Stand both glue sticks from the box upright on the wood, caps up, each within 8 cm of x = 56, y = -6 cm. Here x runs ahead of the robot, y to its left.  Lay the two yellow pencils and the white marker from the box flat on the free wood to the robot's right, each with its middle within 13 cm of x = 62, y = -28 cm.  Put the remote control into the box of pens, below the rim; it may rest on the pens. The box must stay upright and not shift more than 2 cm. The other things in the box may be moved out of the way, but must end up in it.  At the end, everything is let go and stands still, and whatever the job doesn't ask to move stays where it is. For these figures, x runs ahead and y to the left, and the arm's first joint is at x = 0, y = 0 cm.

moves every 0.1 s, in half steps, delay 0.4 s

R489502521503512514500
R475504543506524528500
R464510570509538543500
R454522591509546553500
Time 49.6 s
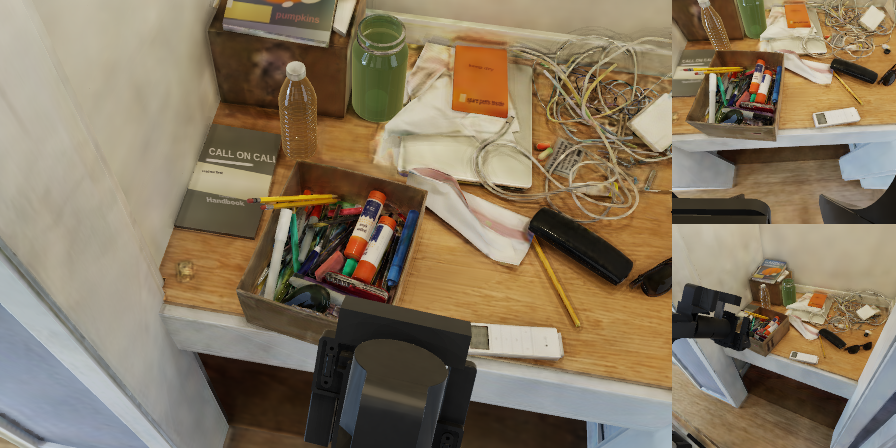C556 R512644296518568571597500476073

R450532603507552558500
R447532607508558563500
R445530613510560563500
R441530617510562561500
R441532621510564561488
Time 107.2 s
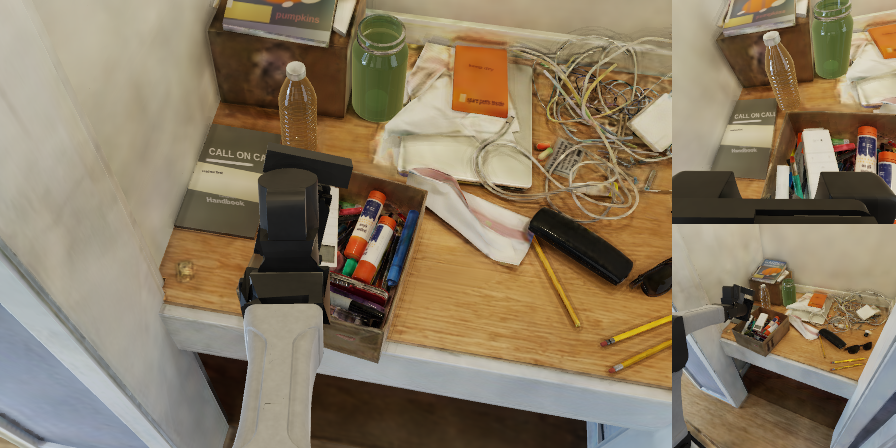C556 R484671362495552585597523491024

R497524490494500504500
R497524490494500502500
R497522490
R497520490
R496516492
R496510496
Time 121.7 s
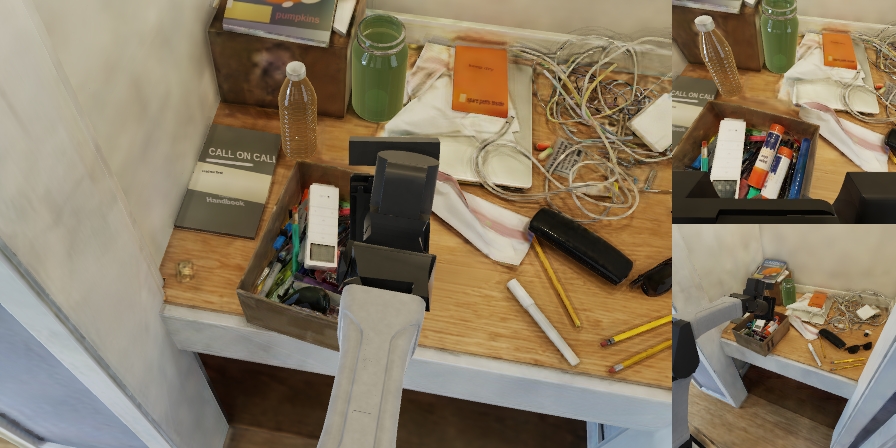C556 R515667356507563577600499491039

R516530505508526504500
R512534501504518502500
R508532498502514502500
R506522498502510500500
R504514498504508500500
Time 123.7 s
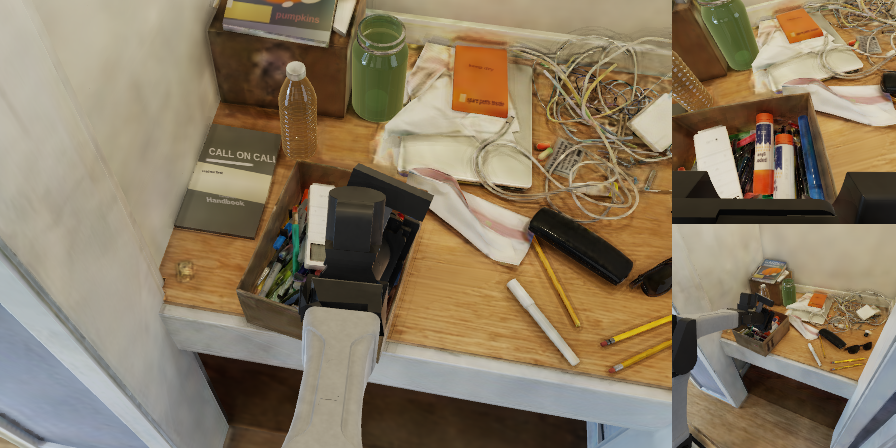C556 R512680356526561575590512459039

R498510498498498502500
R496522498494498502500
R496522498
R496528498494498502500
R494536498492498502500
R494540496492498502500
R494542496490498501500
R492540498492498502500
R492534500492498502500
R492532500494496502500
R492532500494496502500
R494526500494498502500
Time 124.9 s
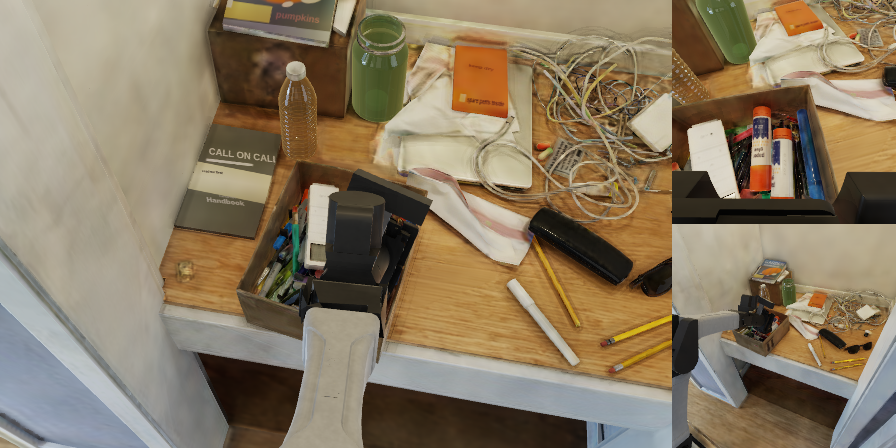C556 R512683356526563574590511458039

R494524500494498502500
R494522500
R494520500
R494518500
R494518500
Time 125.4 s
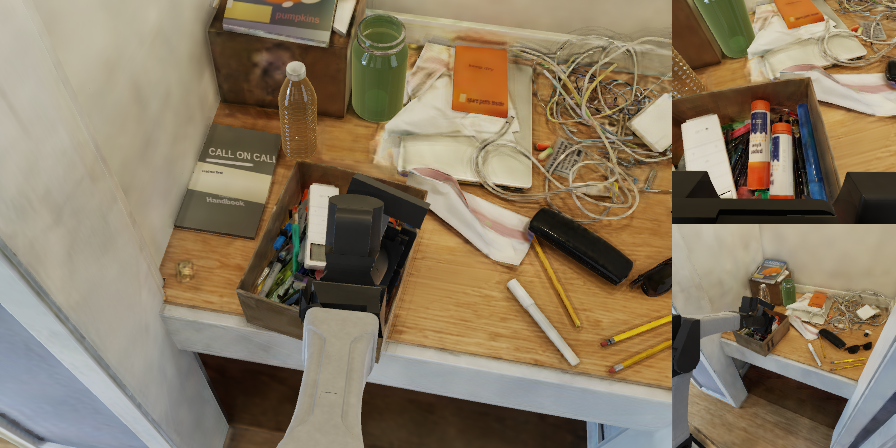C556 R512685356526564572590511458039

R494514500
R494508502
hold
R498496502
R500494502
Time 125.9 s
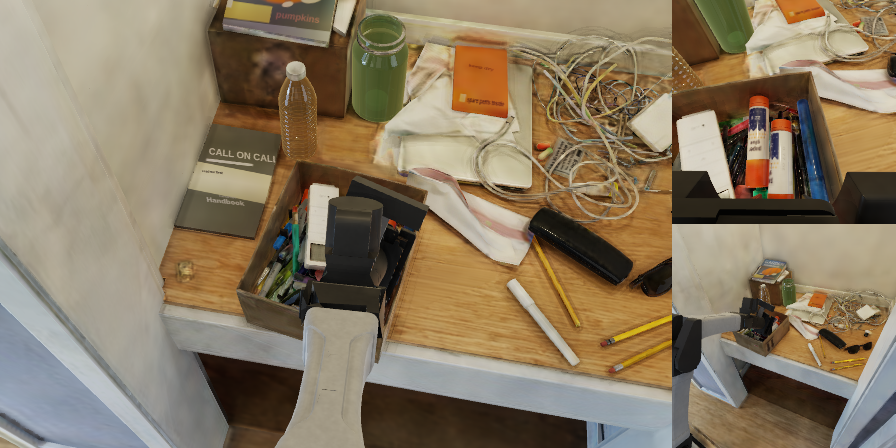C556 R512687355526565572590510458039

R500494502
R500494502
R500494502
R500494502
R500494502
R500494502
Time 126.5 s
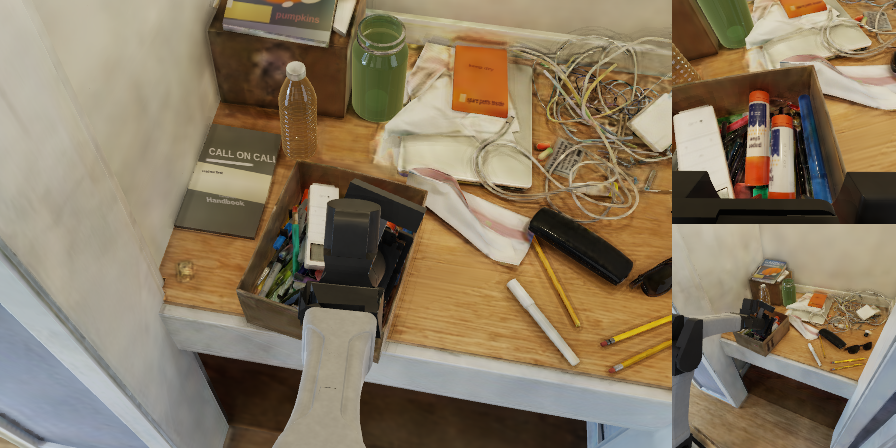C556 R511689355525566571590510459039

R500496502
R500496502
R500496502502500500462
R500496502502500500462
R500496502502500500476
R502496502502500500478
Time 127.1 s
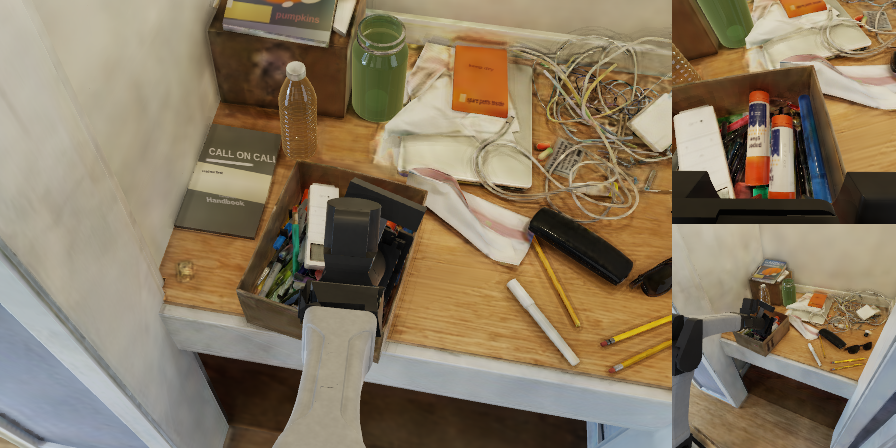C556 R511688355525566571590510459039

R502496502502500500478
R502496502502500500478
R502464502508500498490
R502432504514500499490
R502404504520500497490
R502376506526500498490
R502368506528500496490
R502380504524500497490
R502414502518500497490
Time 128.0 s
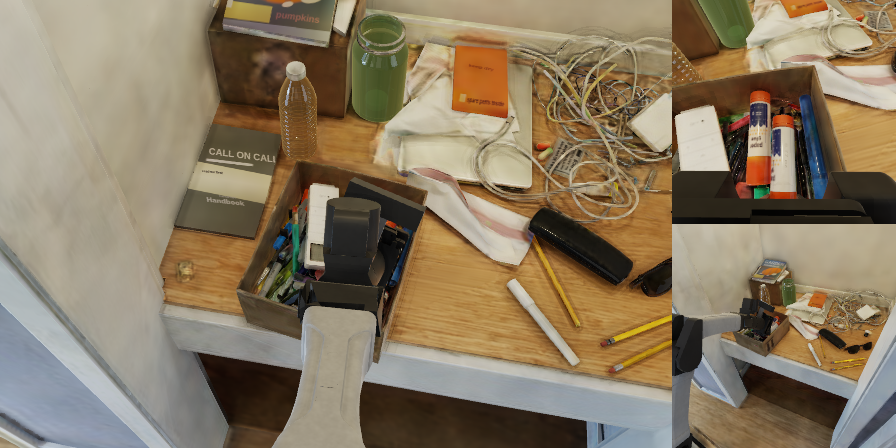C556 R511688355525566571591510459023

R500442500512500499490
R500454500510500499490
R502454500510500499490
R502454500510500499490
R502454500510500499490
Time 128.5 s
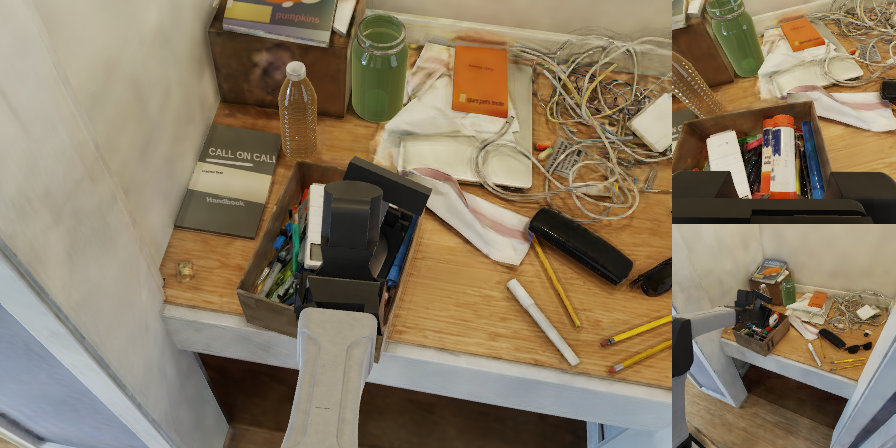C556 R511675356526559577591513460023

R500458500510500499490
R500466500508500498490
R500484500
hold
R502512502
R502514502
R500514502
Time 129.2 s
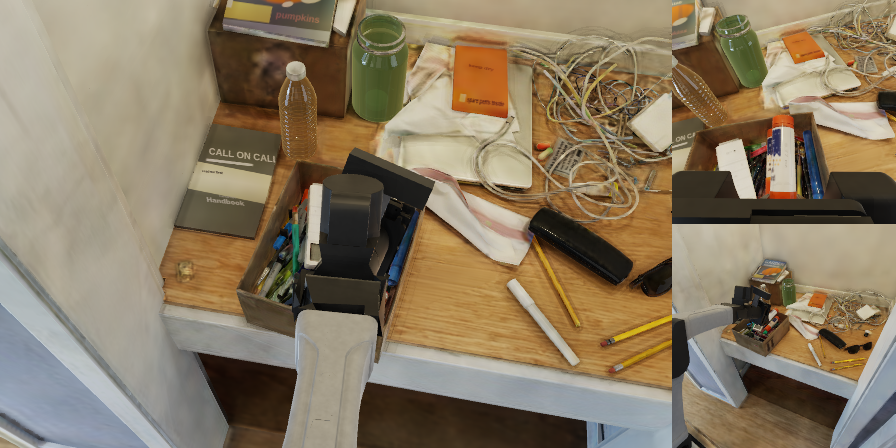C556 R511668357526555579591514460023

R500514500
R500514500
R500514498
R500516498
R500516498
R500516498
R500514498
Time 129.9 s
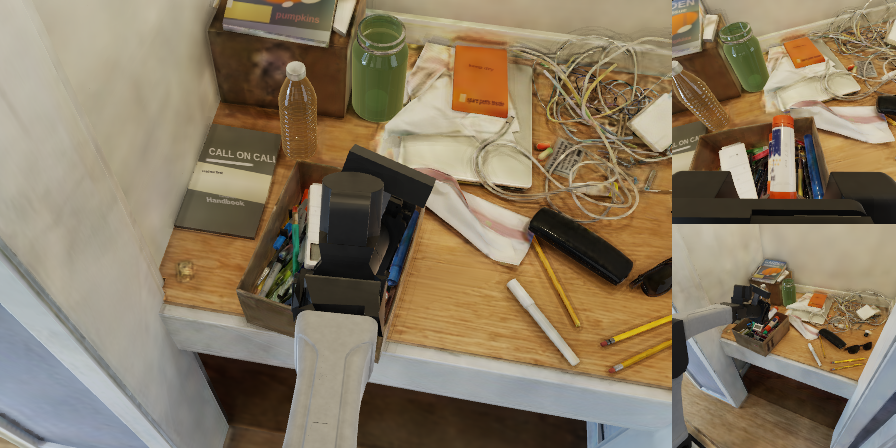C556 R511667357526554580591515461023

R500512498
R500512498
R500510500
R500510500
R500508500
R500508500
R500504500
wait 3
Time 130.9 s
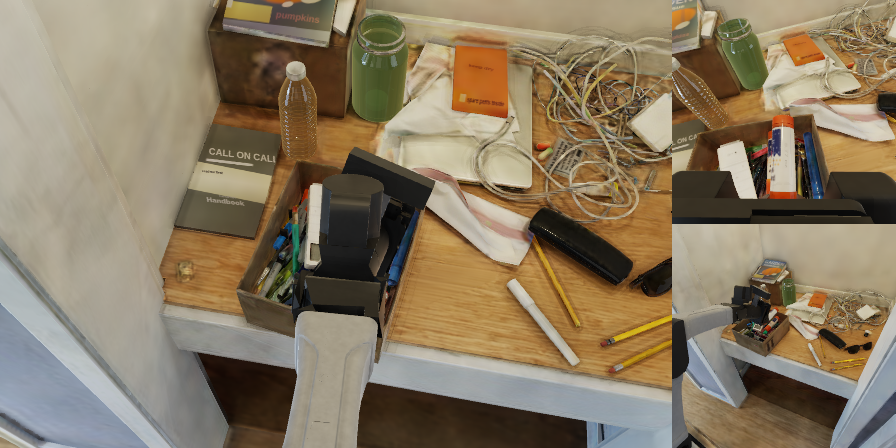C556 R511668357526555580591514461023

R510490497501506514490
R518480493502514528490
R527476490501524546490
R537468488500532560490
R543460491500538568490
R537462488500540572490
R529474484496540574490
R521484479491538576490
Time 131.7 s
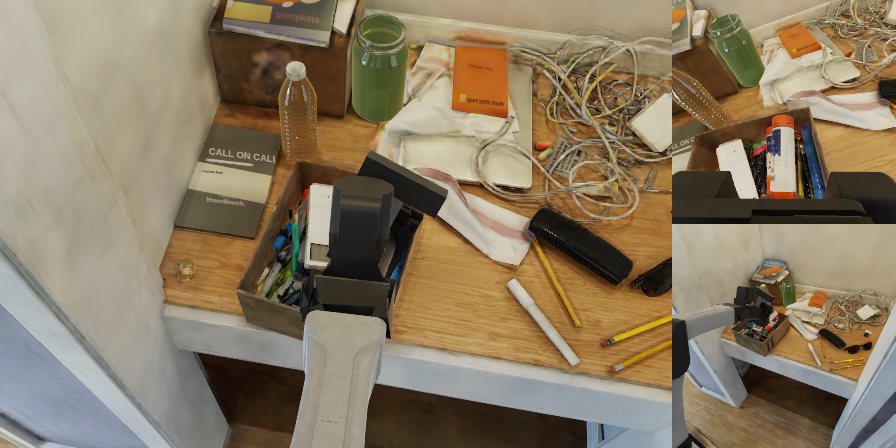C556 R513669356524558578586524455023

R519490479489538578490
R521492479487540577490
R519492479487540577490
R519492481487540577490
R515496481485540577490
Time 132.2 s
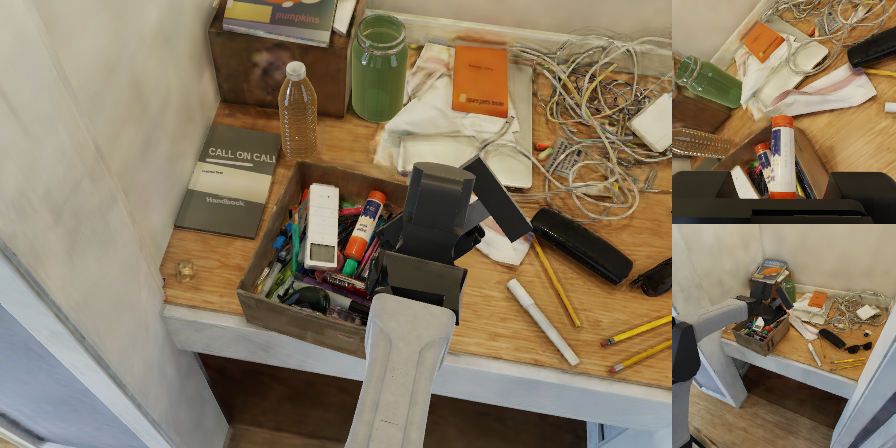C556 R523664355519566573557553437023

R513498485485538577490
R511500485483538577490
R509502485483538577490
R507502486481538577490
R505502486481538577490
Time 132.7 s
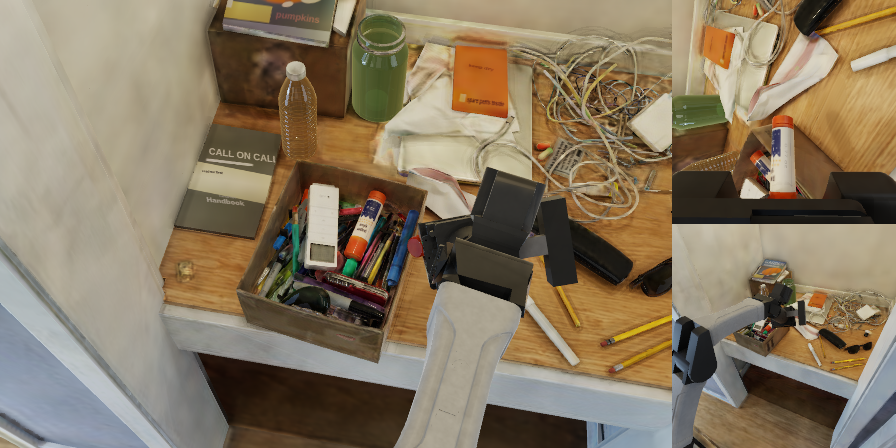C556 R530666353506576565514564424023

R505500488481538577490
R505500486479538577490
R507498488479540577490
R509496490479540575490
R507494488480538571490
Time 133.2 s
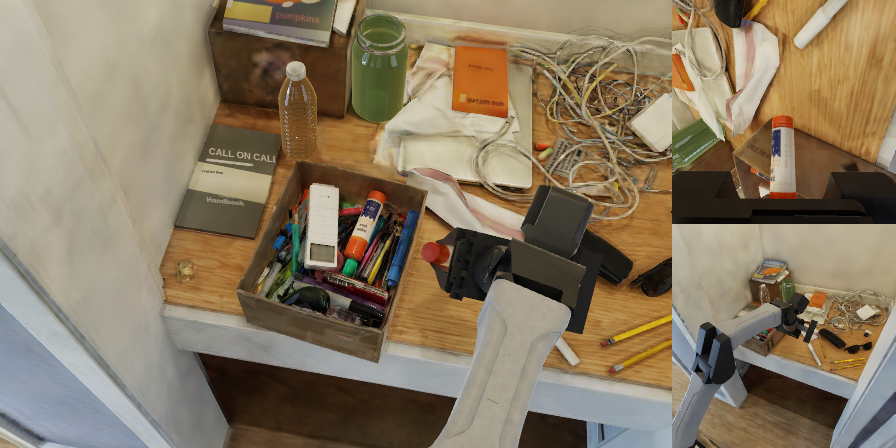C556 R534672352487581558471553420023

R508490492480536565490
R506488492483530555490
R506484496487526547490
R506486494490522539490
R506490496492518532490
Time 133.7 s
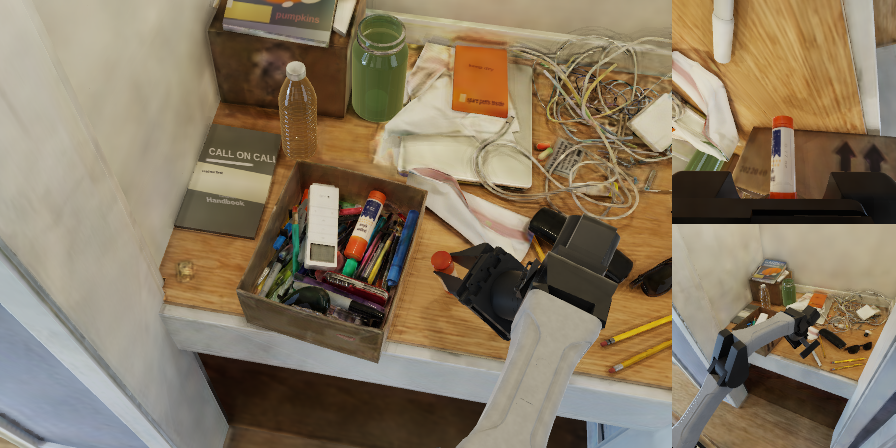C556 R536677350468579553437524426023

R506498496495512524490
R504510494495510518490
R504514494495506514490
R504516494497506510490
R506506498500504508490
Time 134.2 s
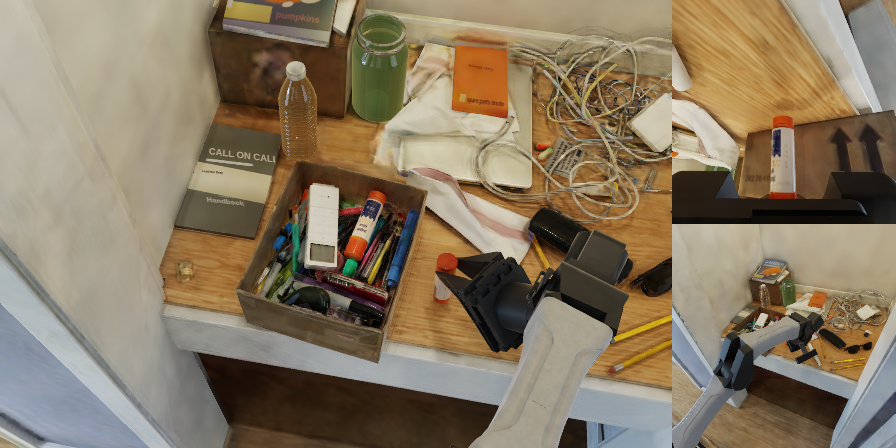C556 R537678350458574553425504434023

R508504498502504506490
R510496501502504504490
R508498500502504504490
R508498498500504506490
R508498498500504506490
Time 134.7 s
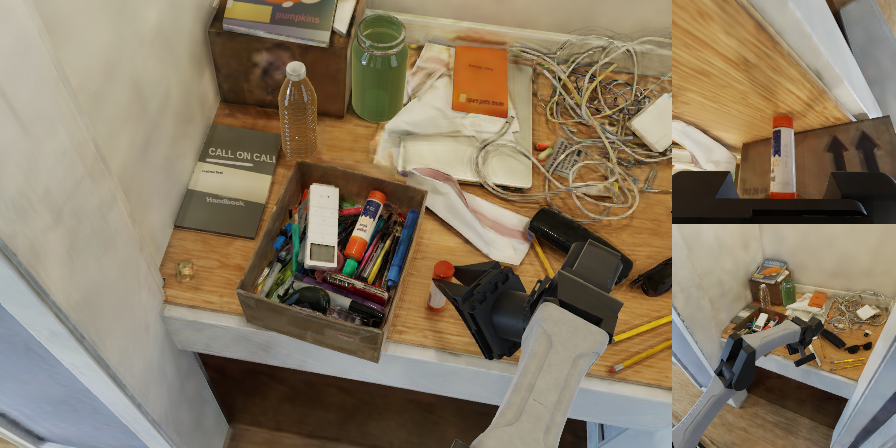C556 R536683349456574551424499435023

R508498496500504506490
R508498496500504506490
R506498496500504506490
R504500498
hold
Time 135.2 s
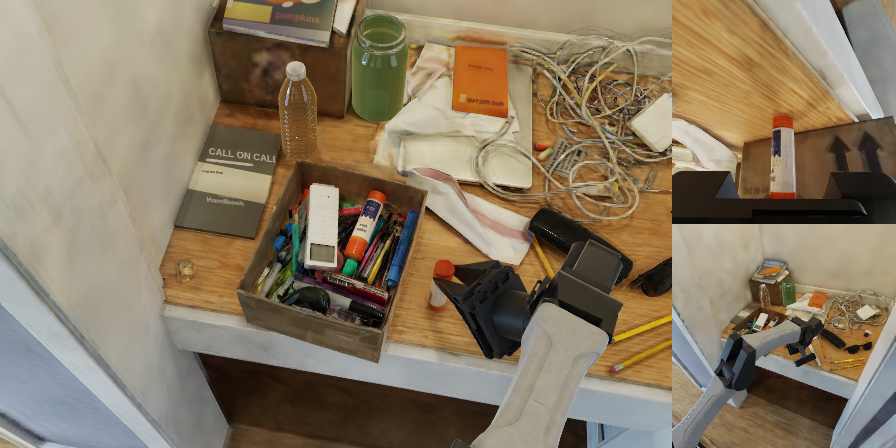C556 R537683350456573552424500435023

hold
hold
hold
hold
R498500500500500498529
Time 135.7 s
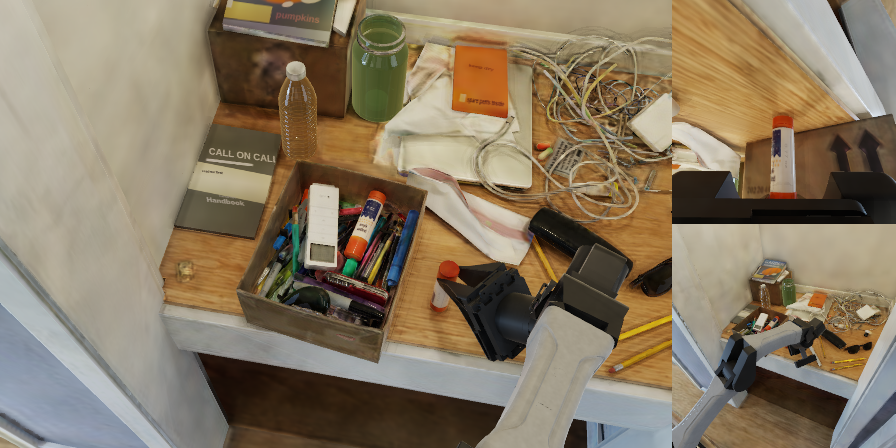C556 R538682349455572553422498437023

R498500500500500498529
R498498500500500498527
R500492502500500498506
R500492502
R500492502
R500492502
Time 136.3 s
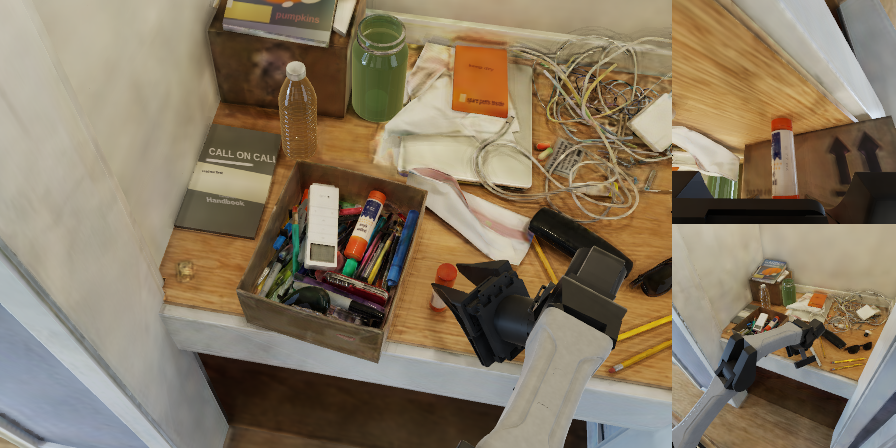C556 R538683349455572552422497437048

R502492500
R502492500
R504450502508500492500
R504406502515500487500
R494378508526492473500
R483350515535486458500
R473354520540478442500
R460376526542470430500
R454412529538466426500
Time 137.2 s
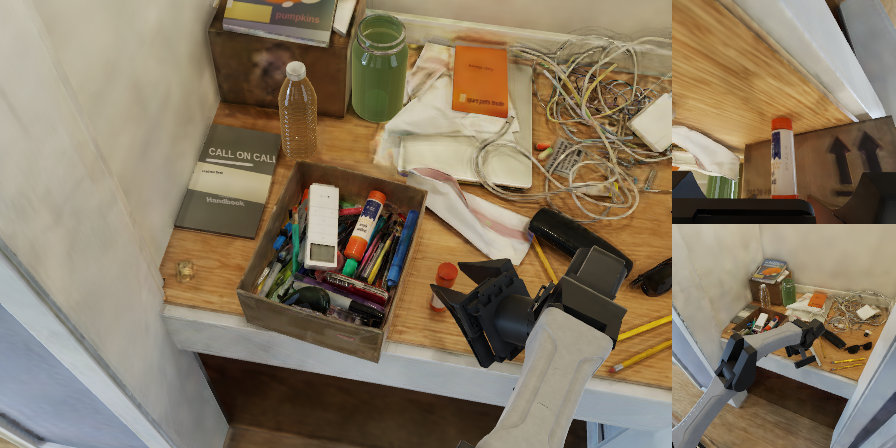C556 R538682349455572553422498437050

R456440527535466424500
R463462522531468424500
R467470520529468424500
R469470520529468422500
R468466524529468420500
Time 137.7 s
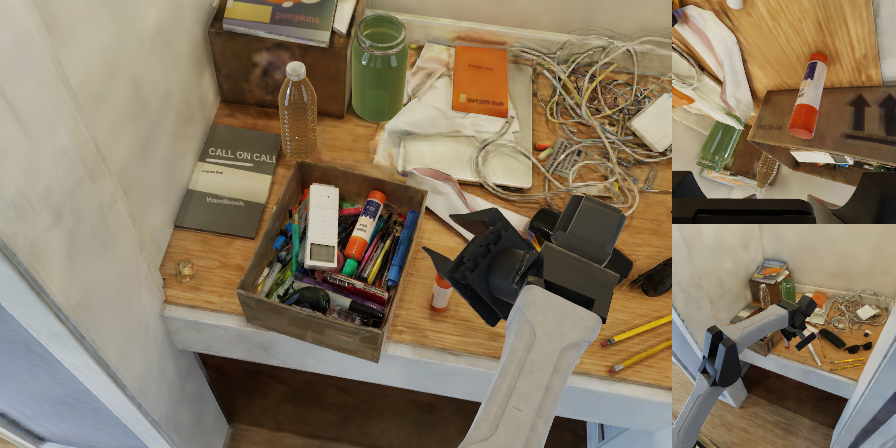C556 R531661354468571563436533430050

R467470522529468420500
R467474524527468419500
R470484524525468417500
R476490525525468417500
R483498523523468417489
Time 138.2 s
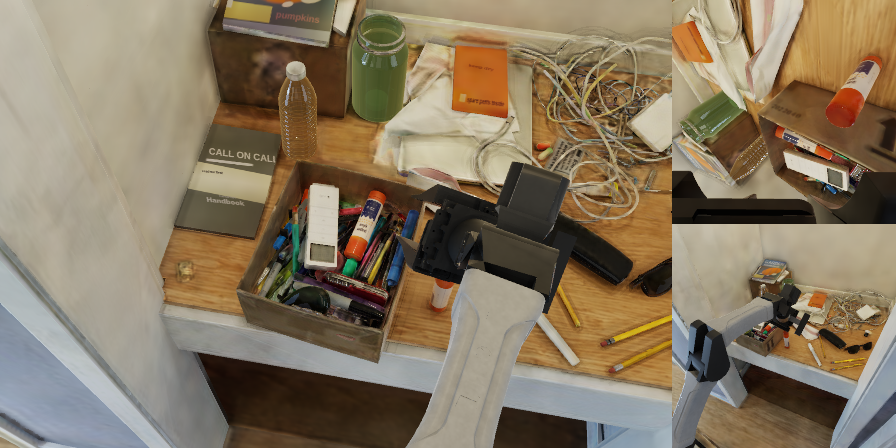C556 R522660359483572567470561427050

R487502523521468417489
R495502524519468417500
R497502524519468417500
R503506524517468417500
R507512524513470417500
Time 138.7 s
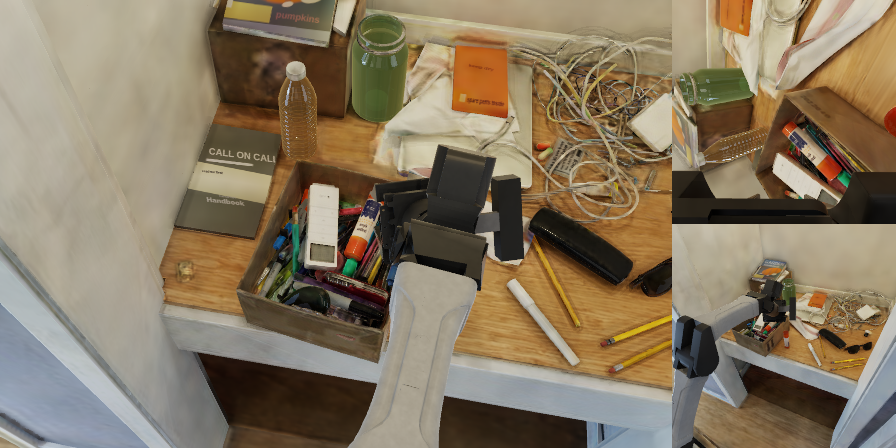C556 R513664364496569572515572432038

R511512523511470417500
R517518525509470416500
R519530521505472420500
R521538519501474424500
R521544515498480436500
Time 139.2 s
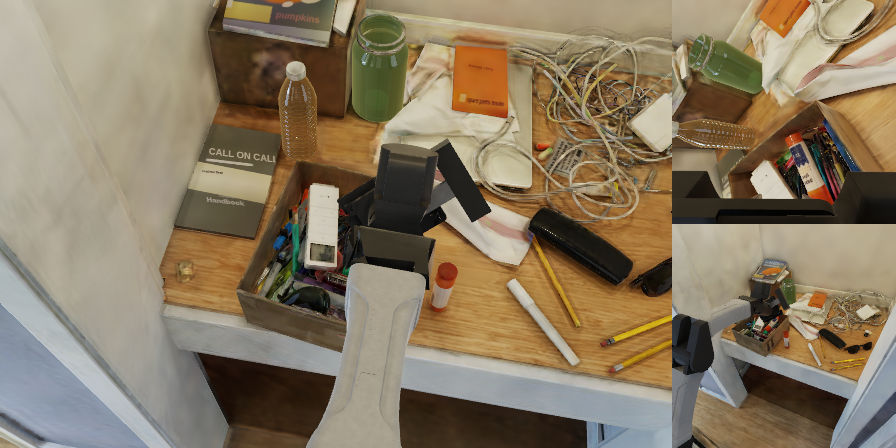C556 R510670368508563577558560445039

R519552511495484446500
R516558505493488457500
R514560501490492467500
R510556499489494475500
R506552496491496481500
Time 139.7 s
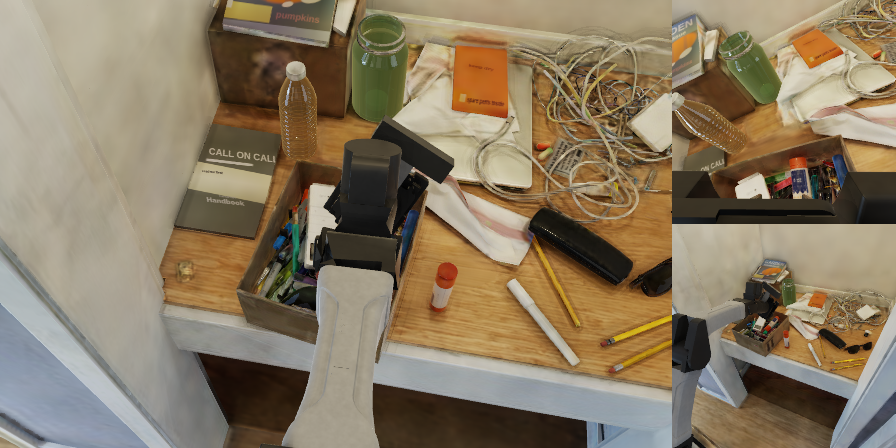C556 R511670372518553583586533460039

R502544496493498486500
R500542496493498490500
R500540496492498492500
R500540494492498494500
R500540494492498494500
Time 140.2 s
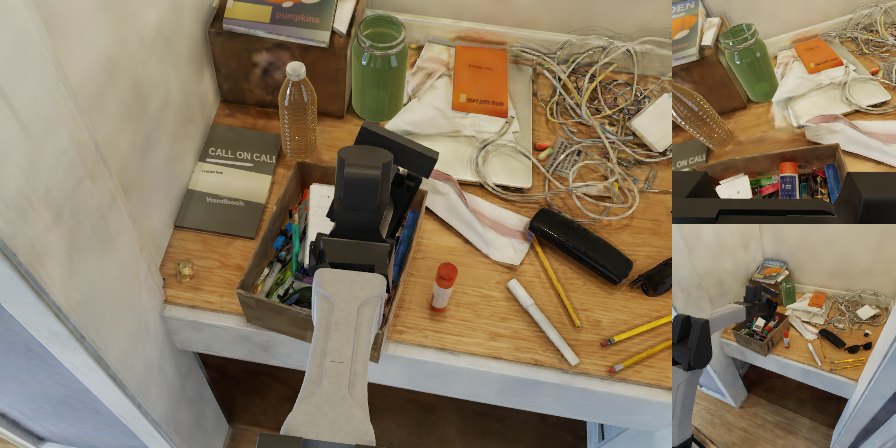C556 R513674373522552583591520464039

R500538494492500494500
R500536494492500494500
R498528496494500496500
R498512498
hold
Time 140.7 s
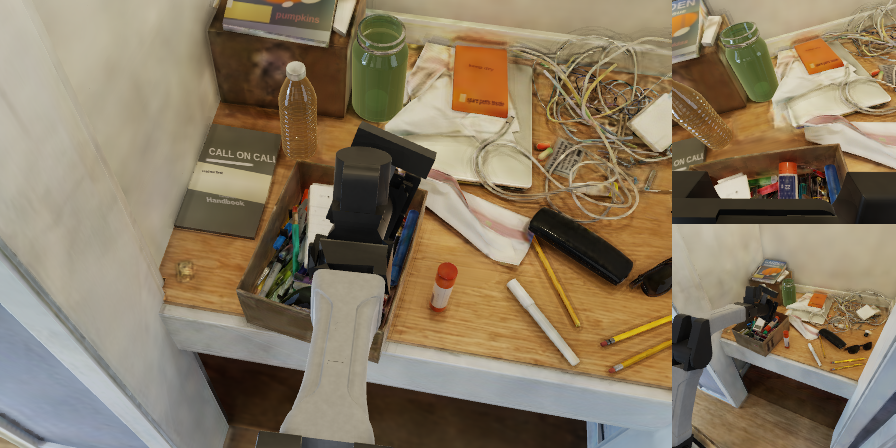C556 R513675373522552583592518464039

R502490502
R502490502
R502492500
R500492500
R500492500
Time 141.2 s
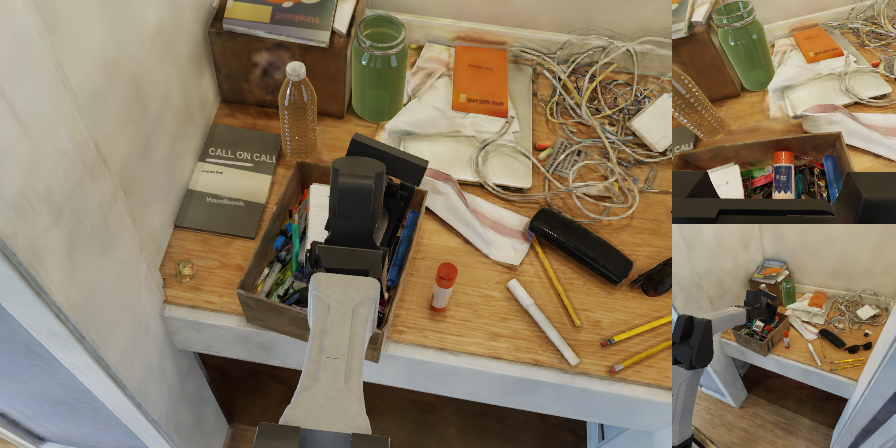C556 R512680372523554581592515464039

R500494500
R500494500
R500494500
R500494500
R500506498498500500500
R498518498
R498518498
R496526498496500502500
R496528498494500502500
R496530500
R494536500494500502500
R494540500492498502500
R494540500492498502500
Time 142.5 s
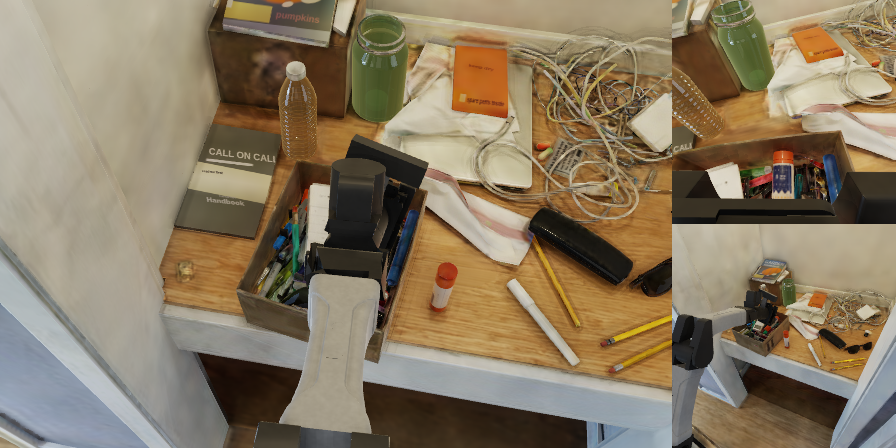C556 R512681372523554581592515464039

R492538500492498502500
R492536500494498502500
R492528500
R492526500
R492524500
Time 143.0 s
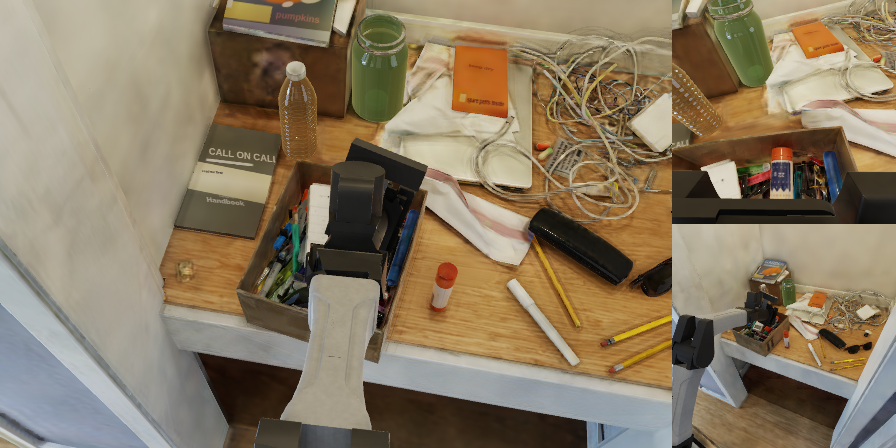C556 R512683372523555580592514464039

R492524500
R492526500
R492526500
R492524500
R494516500
R498506500
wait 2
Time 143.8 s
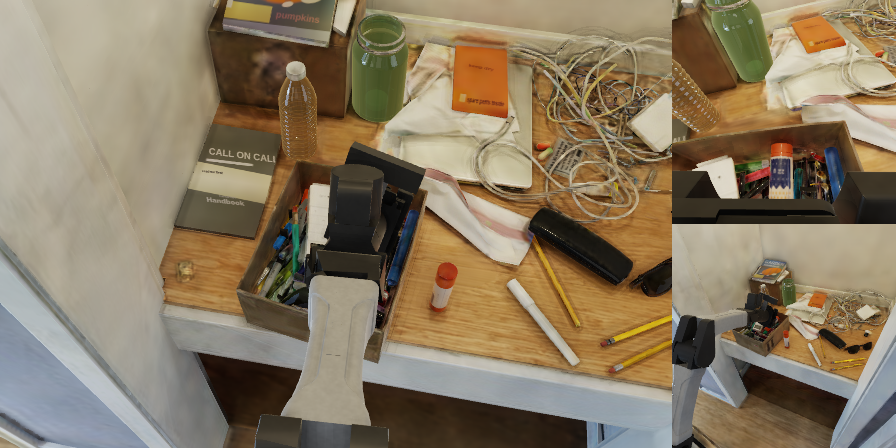C556 R512686372523557579592514464039

hold
hold
R502496500
R502496500
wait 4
R500496500500500500462
R500496500500500500462
R500496500500500500476
R502498500500502500480
R500498500500502500480
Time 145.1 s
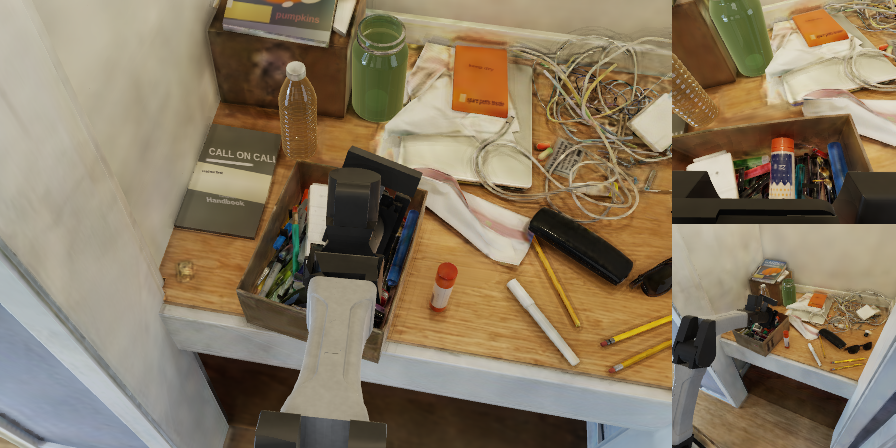C556 R511688372522558579592514464031

R500498500500500500480
R502462502506500498490
R500426504512500499490
R498396498518500499490
R494366492524500497490
R495358490526500498490
R494362492526500498490
R494394498522500497490
R496432498516500499490
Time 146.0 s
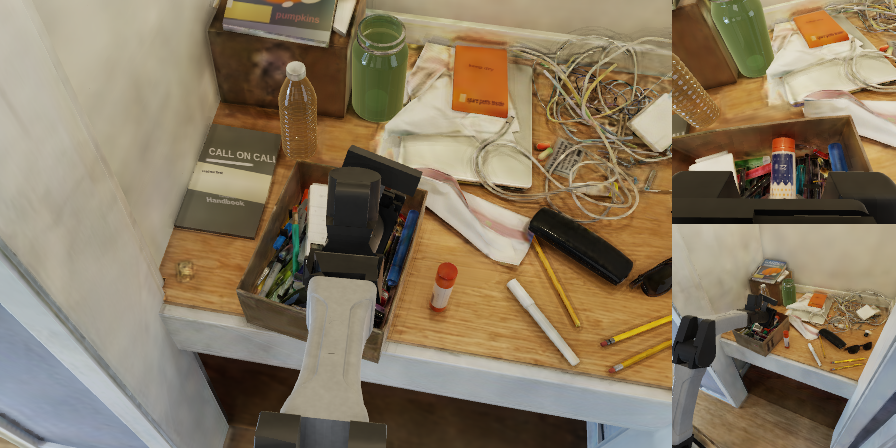C556 R511686372522557579592514464022

R496456498510500499490
R496462498508500500490
R496456502510500499490
R496454502510500499490
R496456502510500499490
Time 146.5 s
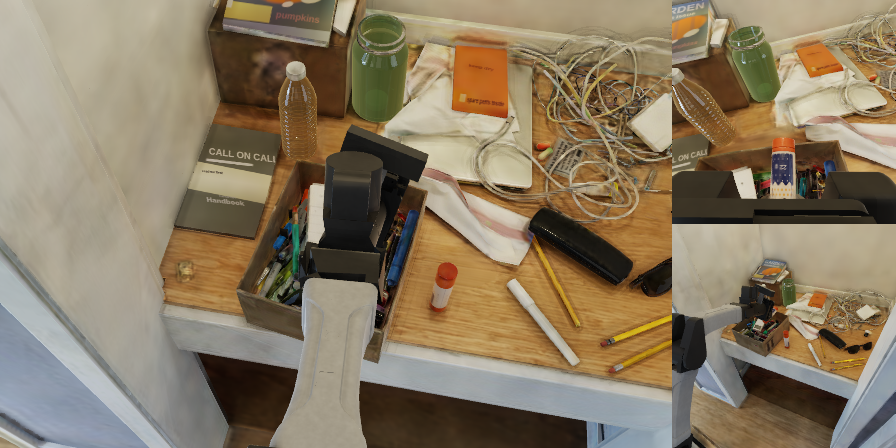C556 R511673370523550584592516465021

R496458502510500499490
R496468502508500500490
R498486504
hold
R500514500
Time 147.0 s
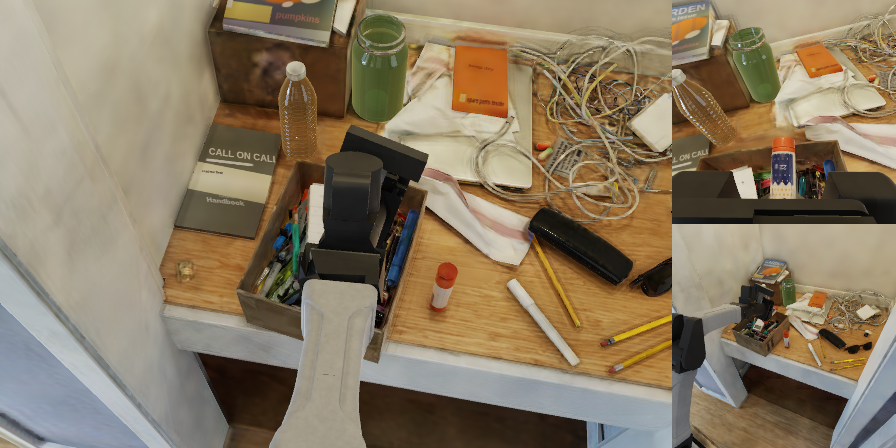C556 R511670370523549584592516466021

R500514500
R500514500
R500514500
R500514500
R500512500
R500512500
R500512500
R500512500
R515492487499506514490
R530472476500510526490
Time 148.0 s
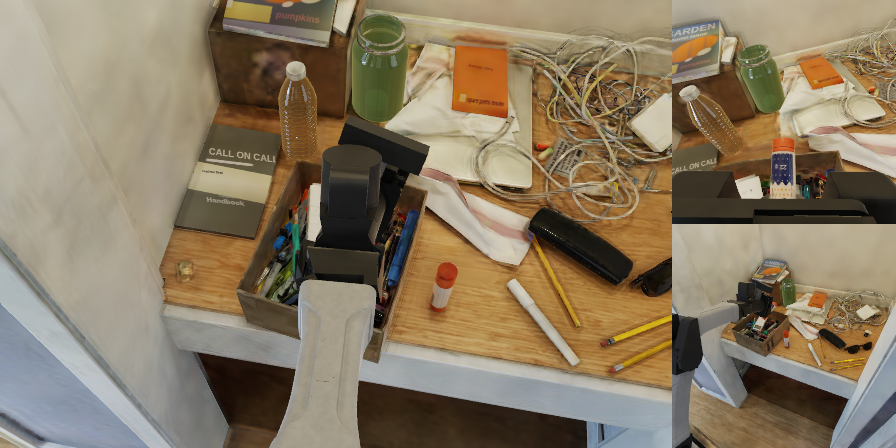C556 R510666371523545586592518466021

R545462459499518544490
R560448441499524556490
R568432432498530564490
R562424430500530568490
R550428433502530570490
R538436436500528572490
R534440440500530570490
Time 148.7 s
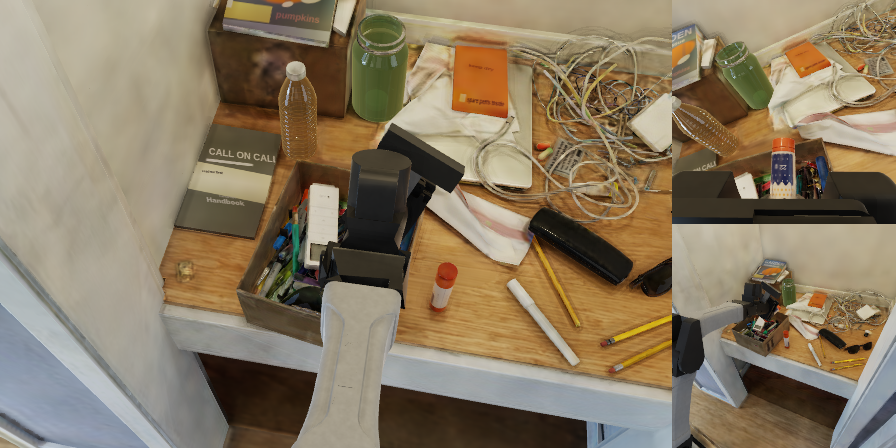C556 R517666366522552583583534456021

R534438442500532570490
R533436444502532568490
R531434448502534568490
R529436450502534568490
R527440454502534568490
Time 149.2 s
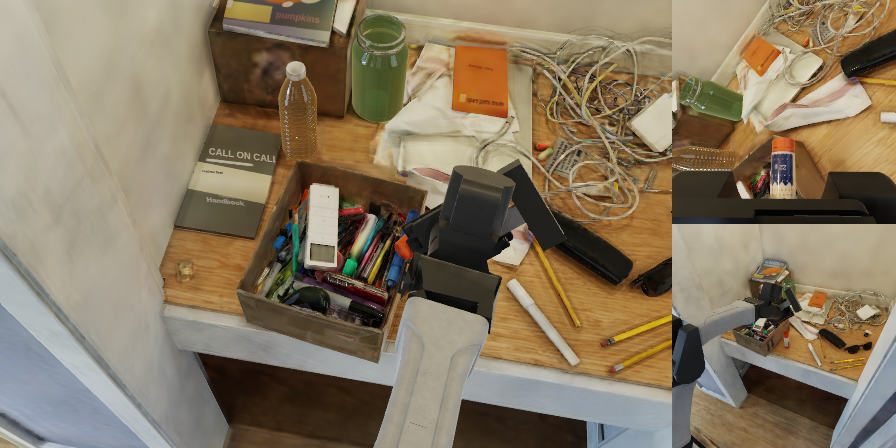C556 R530663355519563575551560438021

R525452457500534568490
R522462461496534568490
R520476467494532570490
R518492471492532572490
R515520477488530573490
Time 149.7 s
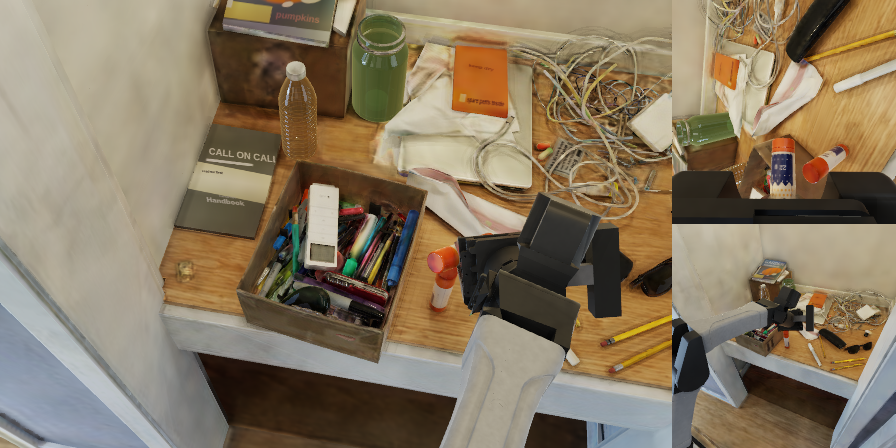C556 R539661346510571569507569428021

R513542477481530577490
R509552481479530579490
R507548484481530577490
R503546488483528575490
R502546494483526575490
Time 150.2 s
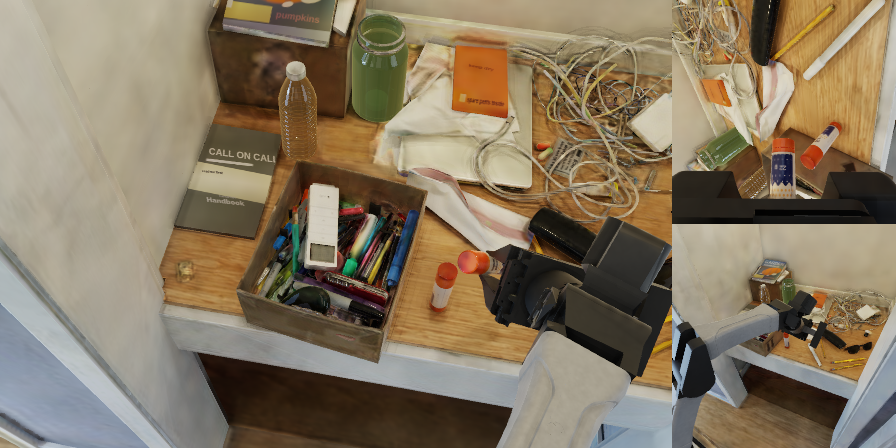C556 R546659340498575566465562429021

R498546498486522569490
R496546500486520563490
R492542498487516553490
R494536502491514546490
R498530502496510534490
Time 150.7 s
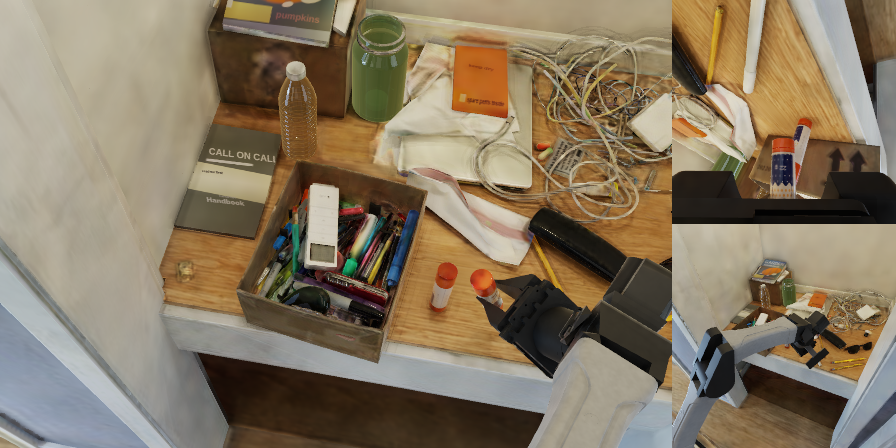C556 R548672338477578558432530433021

R502528502498508526490
R504526500501504518490
R506528500501502512490
R508528498501502510490
R508526498502502508490
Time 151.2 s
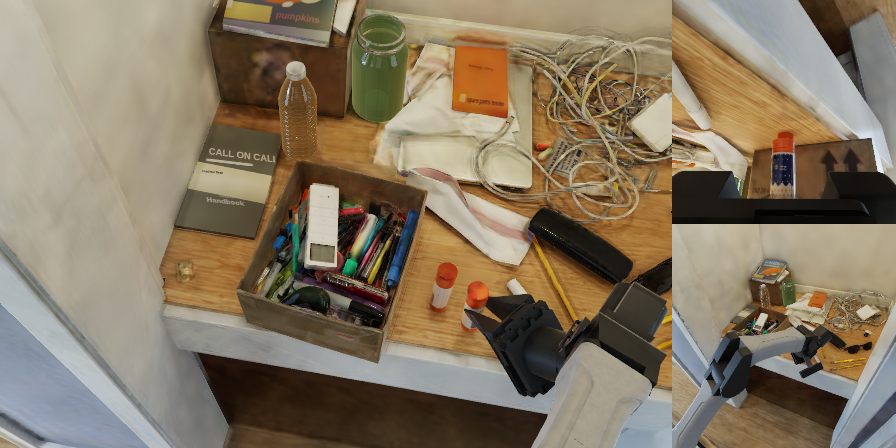C556 R546682338463575554422506438021

R508524496504502508490
R506522496504502508490
R506524494502502508490
R506520496502502506490
R506516496502502506490
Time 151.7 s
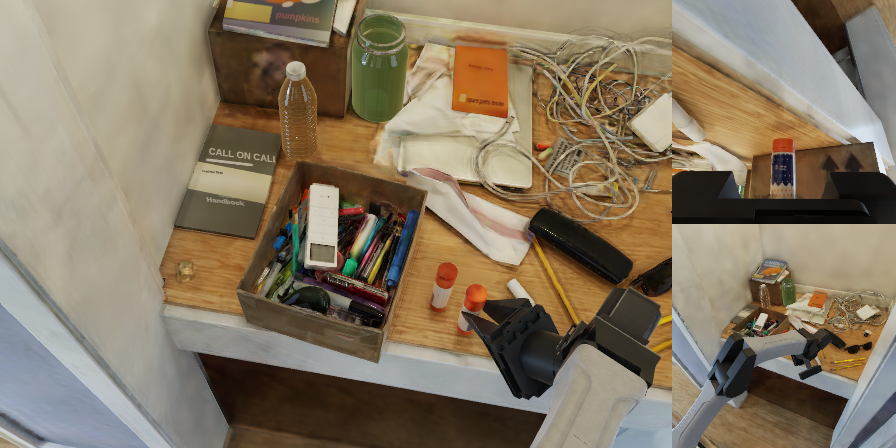C556 R545686339461574554421503439021

R506516496502500508490
R506514496502500508490
R506512496502500506490
R506508496502500506490
R506504496
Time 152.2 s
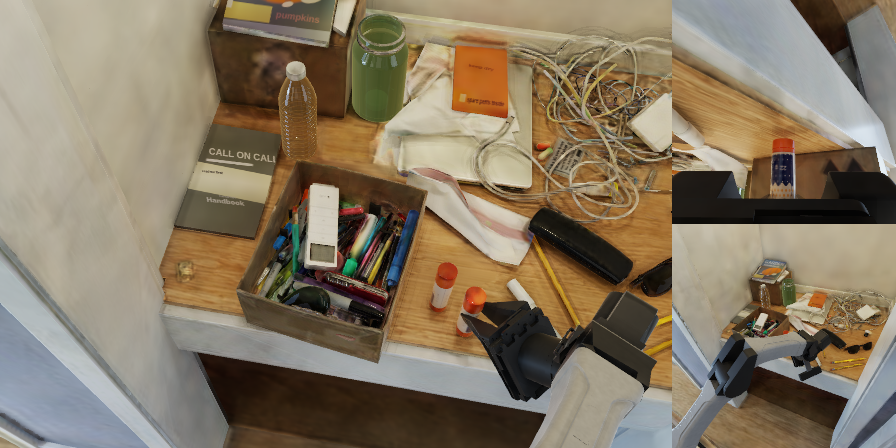C556 R545687339461574555421503439021

R504500498
hold
hold
hold
hold
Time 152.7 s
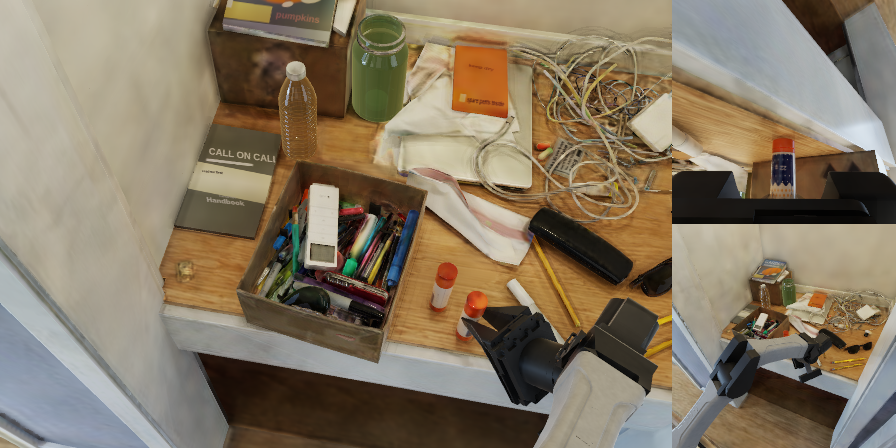C556 R546689338459573555420500440021

hold
hold
hold
hold
hold
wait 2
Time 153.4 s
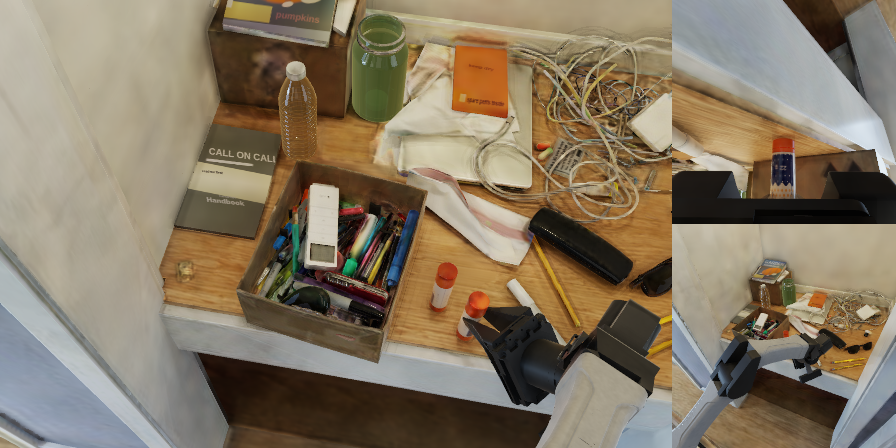C556 R546689338459572555420500440021

R498502500500500500530
R498500500500500500530
R500500500500500500528
R500502500500500500507
hold
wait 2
